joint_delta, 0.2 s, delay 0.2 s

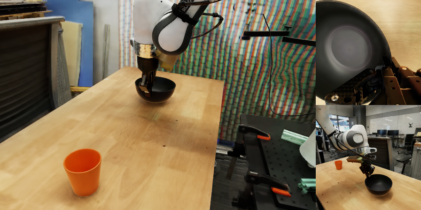R joints -5 26 -6 -122 -19 150 6, 574 -140 69, 2 -22 -97, 1 97 -22, 4. Camera 344 574 407, 23 -86 -46, -96 -29 6

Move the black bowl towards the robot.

R501474504493503470491496
